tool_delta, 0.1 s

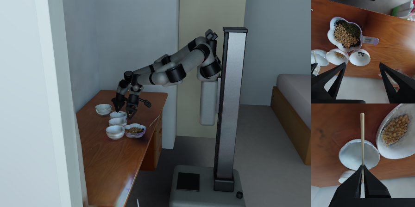R -257 754 1928, -21 97 11, -48 0 -88, 4. L -151 684 1680, -21 98 0, 2 0 -100, 88. Camera 845, 0 34 94, 100 0 0

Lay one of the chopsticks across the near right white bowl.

R503503507500501499496 L500500500500500500502
